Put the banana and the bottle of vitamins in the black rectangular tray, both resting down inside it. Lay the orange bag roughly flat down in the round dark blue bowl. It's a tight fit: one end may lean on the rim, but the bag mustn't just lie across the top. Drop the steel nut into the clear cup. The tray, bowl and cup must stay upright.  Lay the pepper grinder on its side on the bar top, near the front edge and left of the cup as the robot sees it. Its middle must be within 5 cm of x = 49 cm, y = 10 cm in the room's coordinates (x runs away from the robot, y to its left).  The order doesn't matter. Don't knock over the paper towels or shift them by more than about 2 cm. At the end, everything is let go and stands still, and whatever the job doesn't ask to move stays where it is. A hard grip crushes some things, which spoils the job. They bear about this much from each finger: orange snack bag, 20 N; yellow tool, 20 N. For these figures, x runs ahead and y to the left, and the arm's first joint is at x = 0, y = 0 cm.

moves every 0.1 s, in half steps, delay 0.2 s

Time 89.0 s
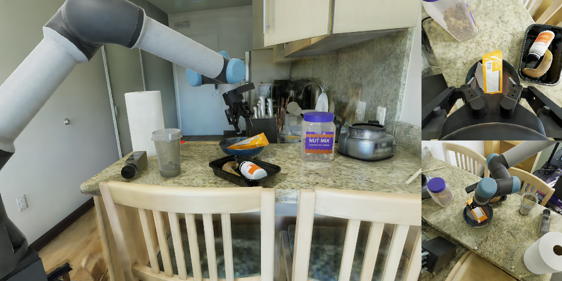C515 R529555480531594487440508420077

R494436506
R495444508
R497456507
R499466506
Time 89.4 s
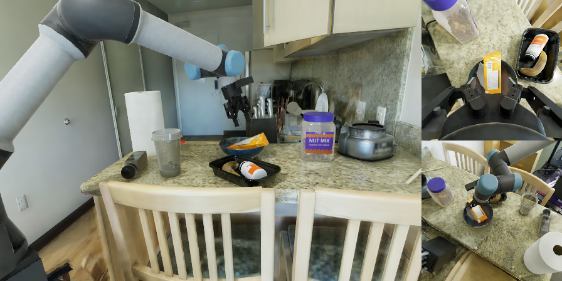C515 R528549481531594487440508420077

R500476504
R502480503
R502484503
R501488502
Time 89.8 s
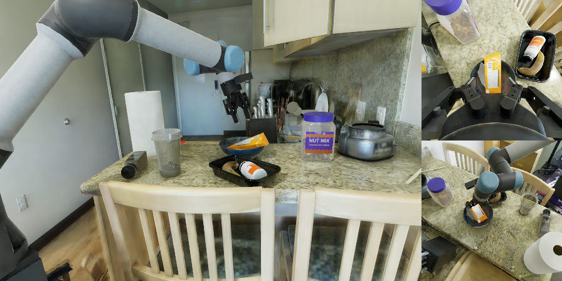C515 R528546481531594487440509420077

R501494502
hold
hold
R499504498
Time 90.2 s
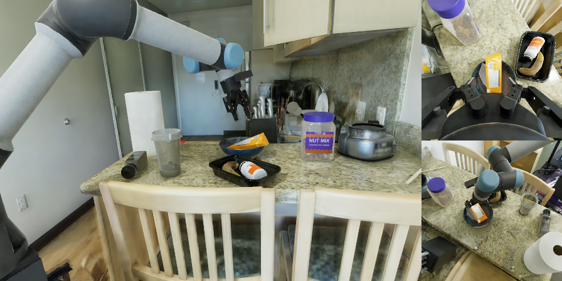C515 R528544481532594488440510420077

R499504498
R499504498
R499504498
R499504498
R499504498
R499504498
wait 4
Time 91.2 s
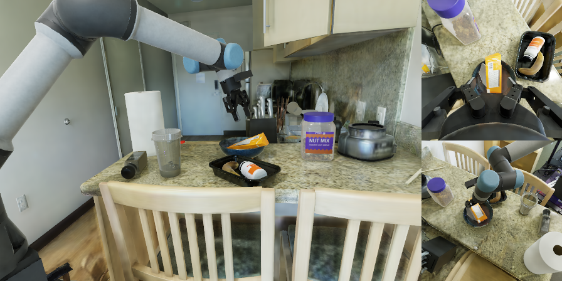C515 R528544481531594488440509420077

hold
hold
hold
hold
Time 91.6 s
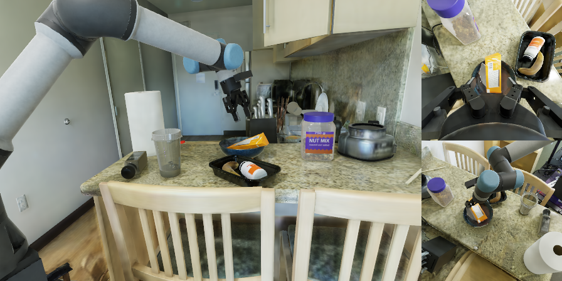C515 R528544481531594488440509420077

hold
hold
hold
hold
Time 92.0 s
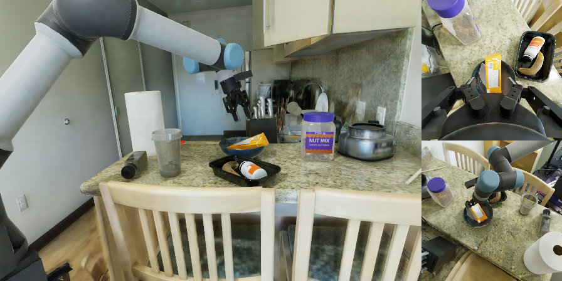C515 R528544481531594488440509420077

hold
hold
hold
hold
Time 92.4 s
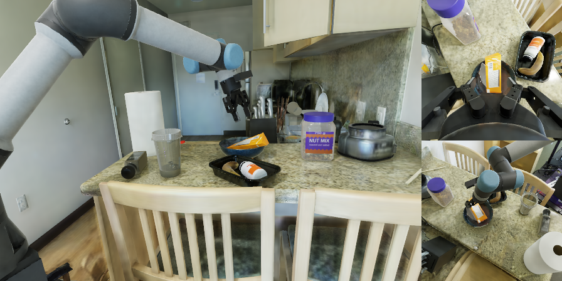C515 R528544481531594488440509420077

done
